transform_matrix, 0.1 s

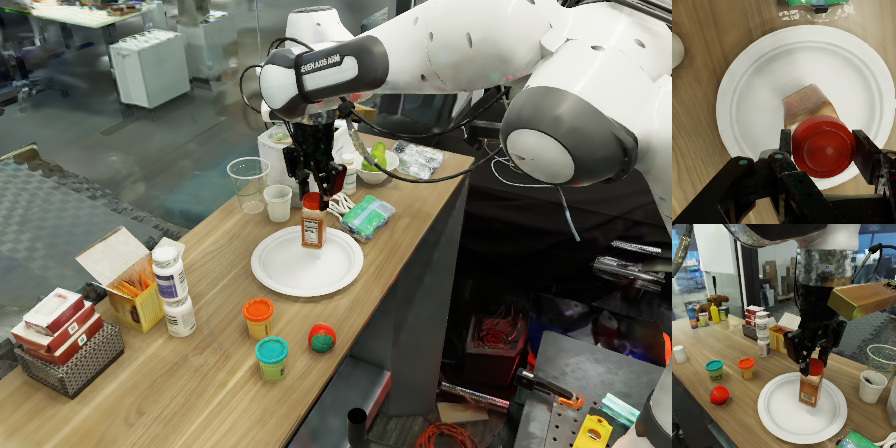R 658 -135 140, 0 2 -100, -97 24 1, 43. Camera 201 630 702, 39 -72 -57, -88 -47 0
matrix: -0.240 -0.971 -0.001 0.658 -0.971 0.240 0.017 -0.135 -0.017 0.005 -1.000 0.140; gripper: 0.043

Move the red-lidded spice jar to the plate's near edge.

matrix: -0.237 -0.972 -0.002 0.659 -0.972 0.237 0.000 -0.149 0.000 0.002 -1.000 0.134; gripper: 0.003
